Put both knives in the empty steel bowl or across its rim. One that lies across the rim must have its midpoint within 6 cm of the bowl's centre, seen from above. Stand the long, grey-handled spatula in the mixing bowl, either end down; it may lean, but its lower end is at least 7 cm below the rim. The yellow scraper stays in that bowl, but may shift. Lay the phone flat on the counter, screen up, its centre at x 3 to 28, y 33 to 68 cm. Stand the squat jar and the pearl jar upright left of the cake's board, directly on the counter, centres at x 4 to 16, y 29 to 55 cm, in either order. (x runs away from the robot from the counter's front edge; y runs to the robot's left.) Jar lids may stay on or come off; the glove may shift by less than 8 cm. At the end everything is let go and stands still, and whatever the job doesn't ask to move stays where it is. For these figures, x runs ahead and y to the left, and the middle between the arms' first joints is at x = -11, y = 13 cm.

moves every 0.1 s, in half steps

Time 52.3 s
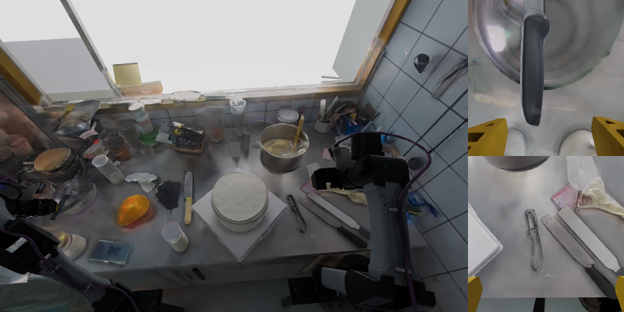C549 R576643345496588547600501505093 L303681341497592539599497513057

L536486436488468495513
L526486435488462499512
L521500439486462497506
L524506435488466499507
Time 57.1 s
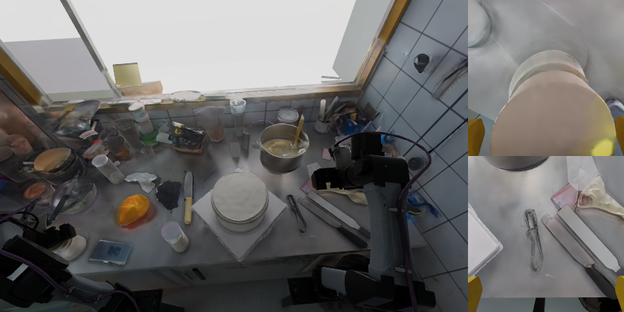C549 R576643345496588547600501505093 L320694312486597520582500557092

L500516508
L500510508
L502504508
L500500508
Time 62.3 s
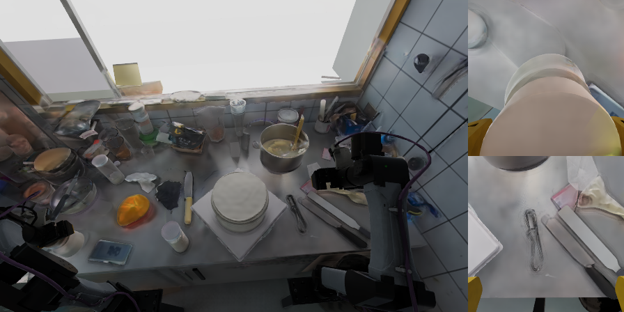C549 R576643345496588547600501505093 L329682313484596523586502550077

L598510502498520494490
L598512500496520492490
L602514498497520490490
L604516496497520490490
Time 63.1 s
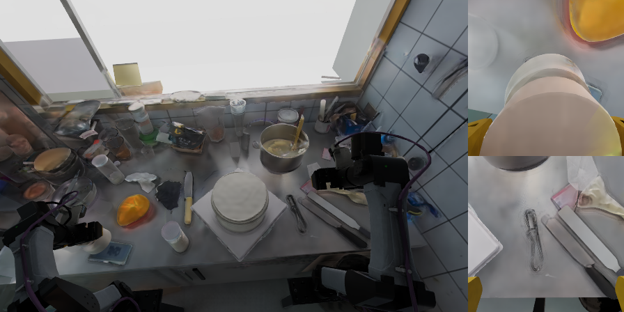C549 R576643345496588547600501505093 L358679314489595528596503526077

L603518490493518490490
L599520490491516489490
L597522487490514491490
L595524485488512491490
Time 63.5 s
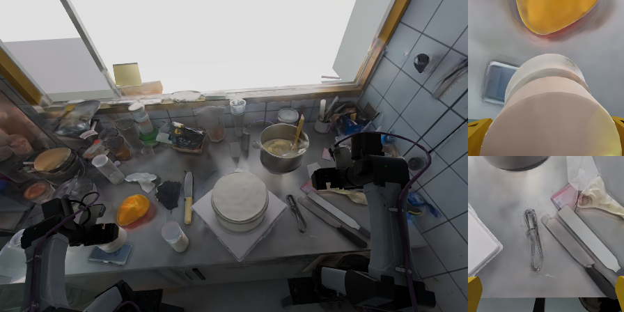C549 R576643345496588547600501505093 L374678315494595531599503511077

L593526485488512491490
L591528485488512493490
L587530485488510493490
L581544487488506495490
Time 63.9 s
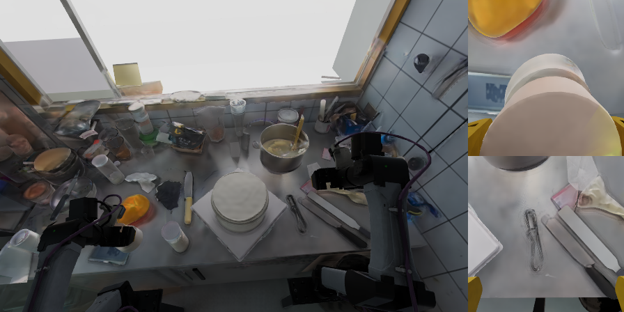C549 R576643345496588547600501505093 L390679314500595531600501496077

L569556488488500497490
L556562493488496497490
L532548502492490500490
L513544517498486502490
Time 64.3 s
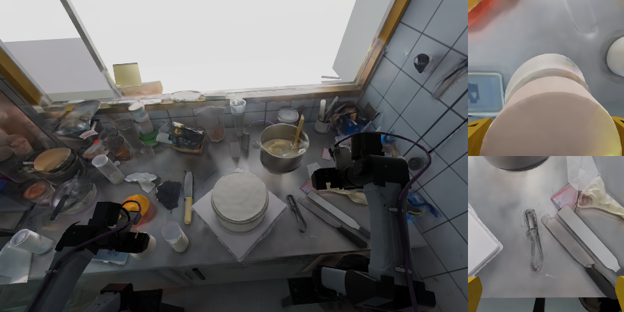C549 R576643345496588547600501505093 L400685311504597526600499491077

L501544522502486502490
L499550520500490502490
L499548518498492502490
L501540518500494502490
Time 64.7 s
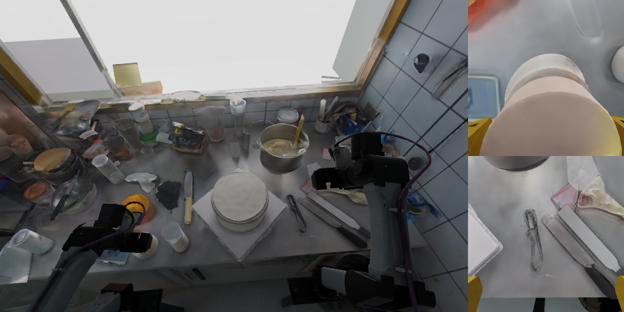C549 R576643345496588547600501505093 L401689312503596527600499494077

L499532516500494502490
L499534514498494502490
L497534510496494502490
L498538508496494502490
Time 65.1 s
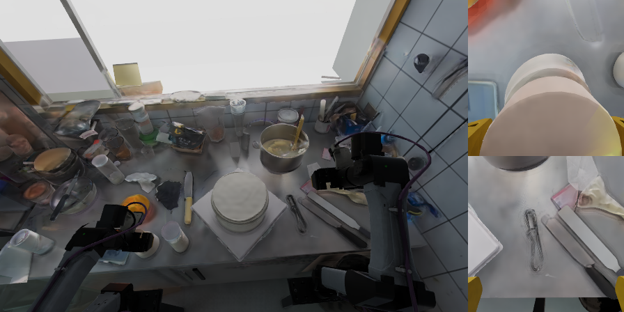C549 R576643345496588547600501505093 L401691313503596528600499494077

L498542508494494502490
L498536508496494502490
L498530508496496502490
L498524508496496502490
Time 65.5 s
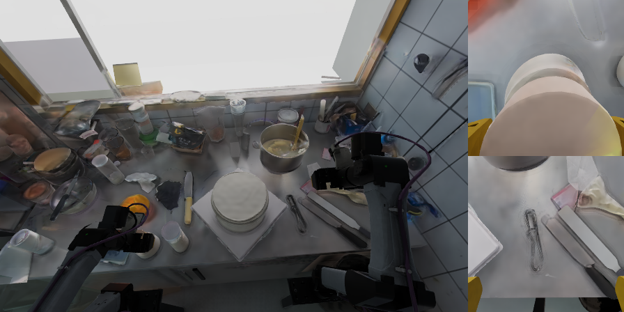C549 R576643345496588547600501505093 L401693313503596528600499494077

L498522506496496502490
L498524504496496502490
L498524504496496502490
L498520504496496502490
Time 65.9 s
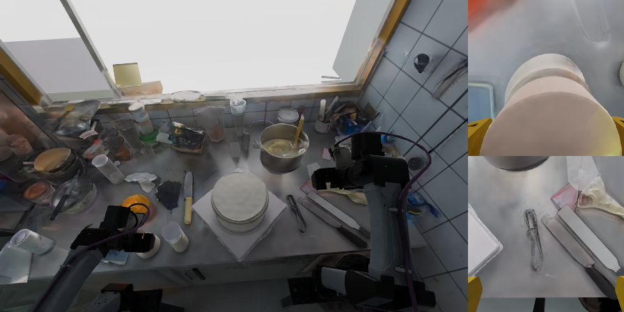C549 R576643345496588547600501505093 L401695313502596527600499495077

L498510504
L500504504
hold
hold
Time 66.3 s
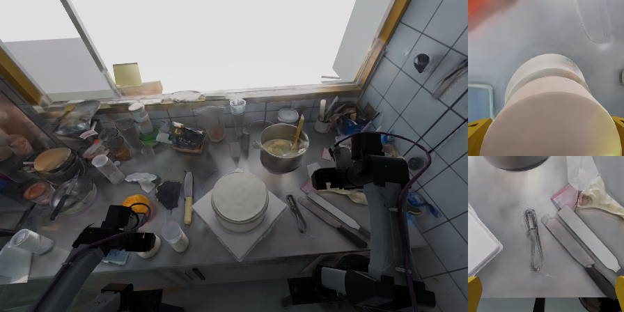C549 R576643345496588547600501505093 L401696314501596527600500496077

hold
hold
L498502498498500500516
L498502498498500500516
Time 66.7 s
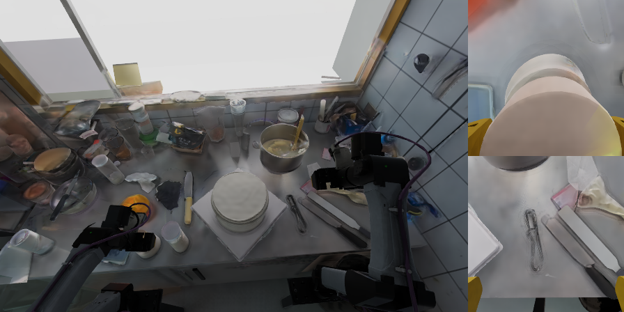C549 R576643345496588547600501505093 L401696315501596527600500496084

L500502498498500500514
L498502492
L499502490
L499502488
L499478484
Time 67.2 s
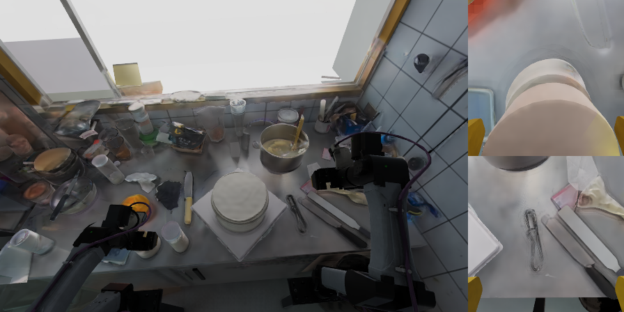C549 R576643345496588547600501505093 L401696315501596528600500496092

L499452480
L499414478
L499382480
L506398506500498500500
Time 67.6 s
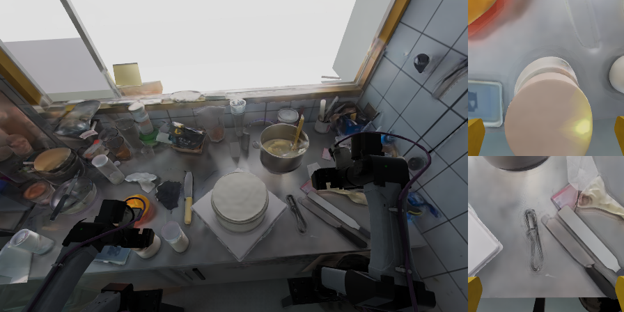C549 R576643345496588547600501505093 L401684315501596529600500496092

L511428527496496500500
L512464535492496502500
L515488553492494502489
L518498563498492500489
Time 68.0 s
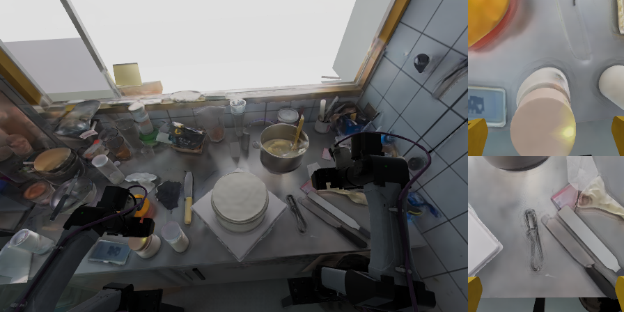C549 R576643345496588547600501505093 L403680321500597524600500497084

L521492581506490500494
L518486575510492499500
L523490581512492499493
L529494584512492499493
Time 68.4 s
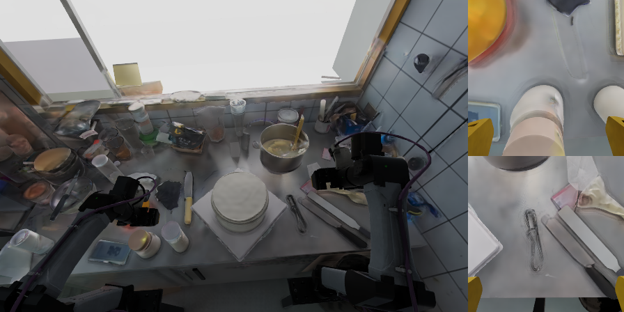C549 R576643345496588547600501505093 L405682331499597523600501501077

L539500594512492499500
L532498578512492499500
L534500576514490499494
L540504576514490499494
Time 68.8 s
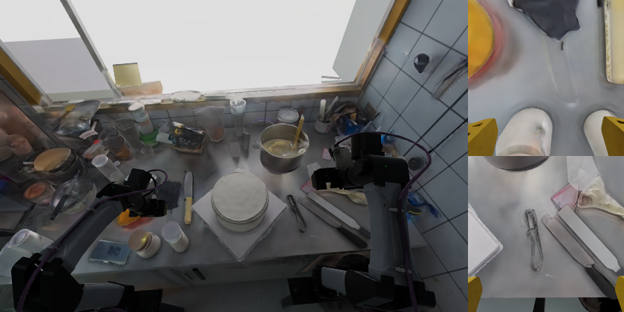C549 R576643345496588547600501505093 L410685341498597524600501503071

L551512587512490499500
L542508572512492499500
L542510570512490499493
L544512571512490499493
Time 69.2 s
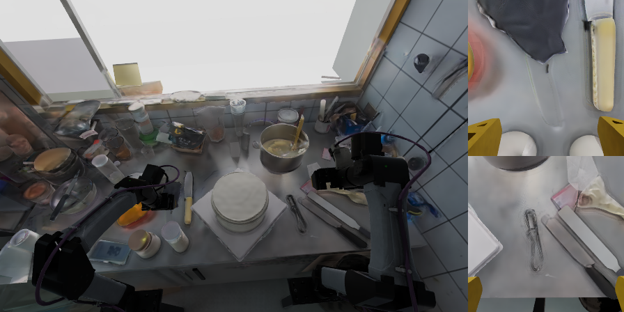C549 R576643345496588547600501505093 L417690349497597525600501506065

L554520581512490499500
L544518569510492499500
L540518564510492499491
L539514562512492499491
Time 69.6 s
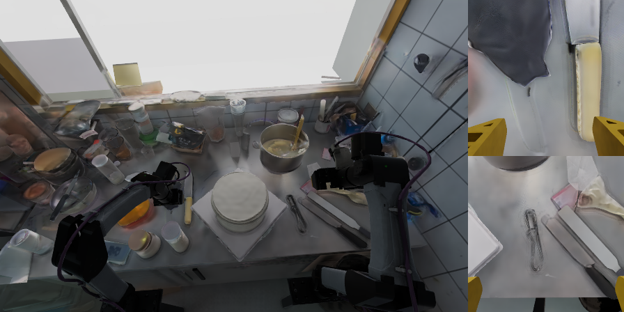C549 R576643345496588547600501505093 L423695357496597526600501508057

L543514563512492499495
L539514556510494499500
L533510548508494500500
L526506544508494500500
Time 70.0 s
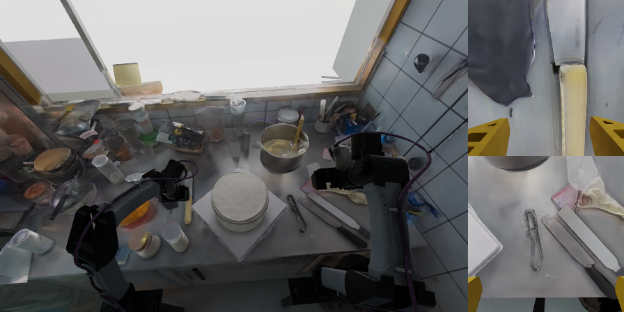C549 R576643345496588547600501505093 L428699363496596527599501510054

L522504537508494500500
L520502533508496498500
L518502531506496500500
L520502531506498500500
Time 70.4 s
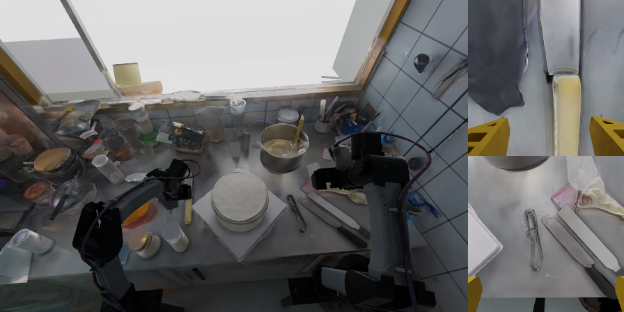C549 R576643345496588547600501505093 L430701365495596528599501512054

L520502531506498500500
L519504527506498500500
L515500523506498500500
L511496521506498500500
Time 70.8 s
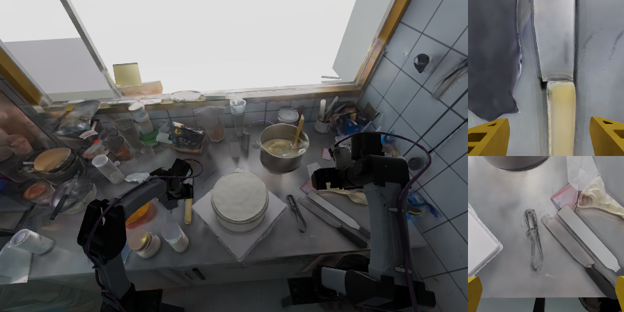C549 R576643345496588547600501505093 L431702367495596528599502512054

L509494519
L509494519
L509494519
L509494519
L509496515
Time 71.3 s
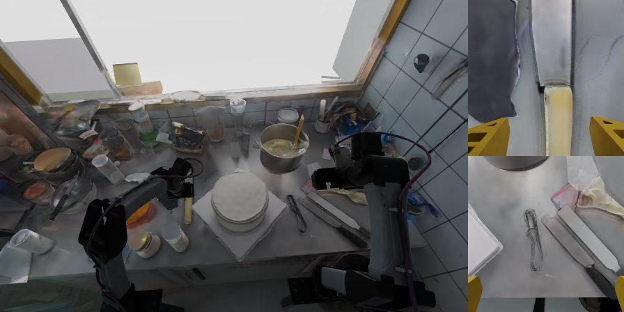C549 R576643345496588547600501505093 L432702368495595530599501513054

L506498508
hold
hold
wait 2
L504510500501500490500
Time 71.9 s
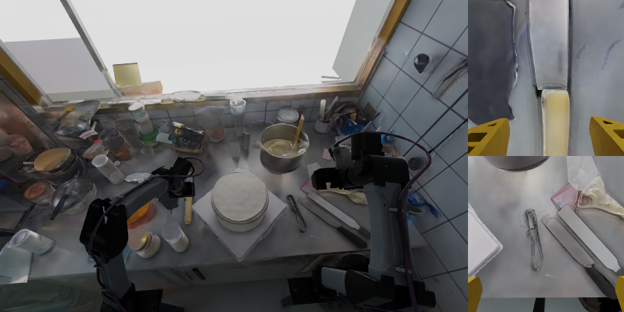C549 R576643345496588547600501505093 L433701369495595531599501513054

L508522500501500482500
L512540499502502472500
L515556489500502466500
L511544489498502468500
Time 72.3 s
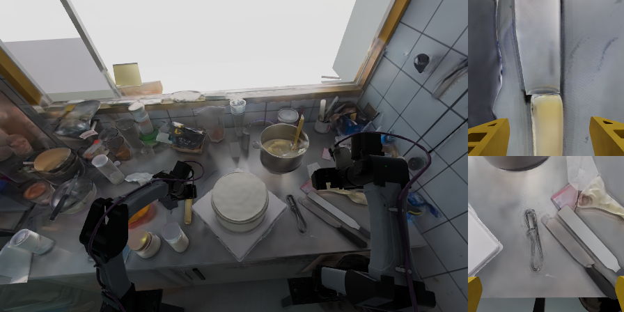C549 R576643345496588547600501505093 L434708369502595532599494512054

L508532498501500476500
L510520505503502482500
L508526500501502486500
L502532492497502490500
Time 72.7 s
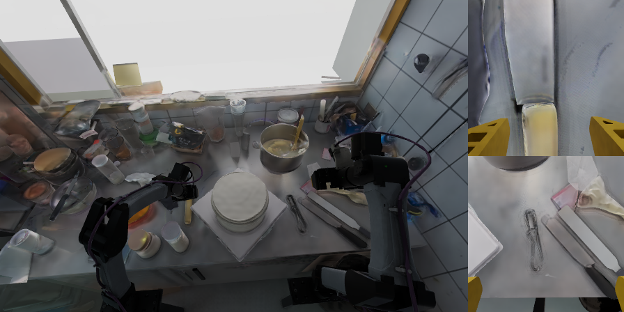C549 R576643345496588547600501505093 L436710371508593535598487512054

L501532488494500492500
L499534486492500492500
L497534486492500494500
L497536486492502494500
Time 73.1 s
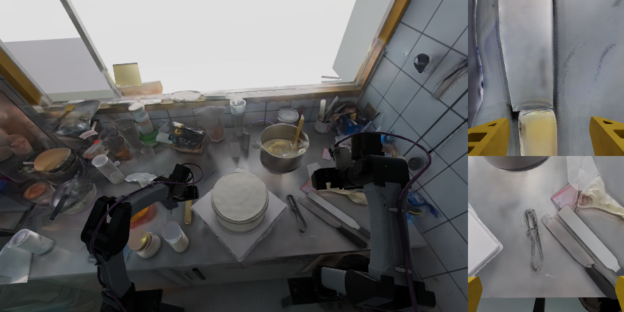C549 R576643345496588547600501505093 L436712371508593535598487512054

L497536484492502494500
L495530484492502494500
L495524484494502494500
L497518484494502494500
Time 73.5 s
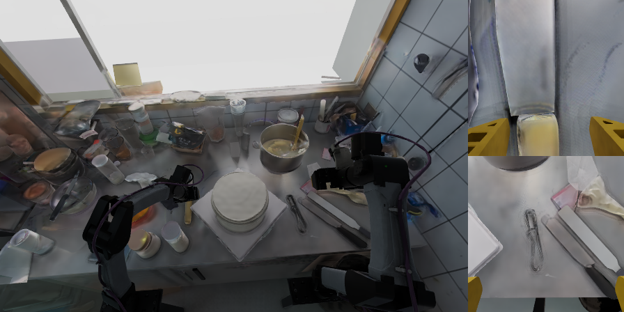C549 R576643345496588547600501505093 L436714371508593535598487512054

L495518484494502494500
L495516484492502494500
L495516484492502494500
L495514486494500496500
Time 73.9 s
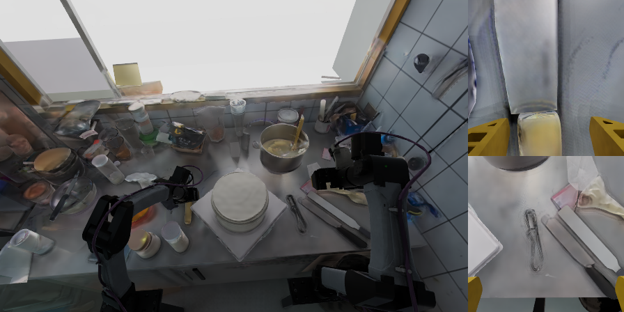C549 R576643345496588547600501505093 L436715370510594534598485512054

L497508490
L500502494
hold
L502496502
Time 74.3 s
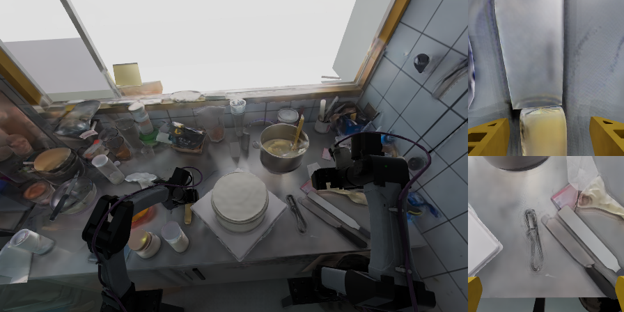C549 R576643345496588547600501505093 L436717369511594532598484513054

L500496502
L500496502
L500496502
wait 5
L498496502500500500460
L500496500500500500460
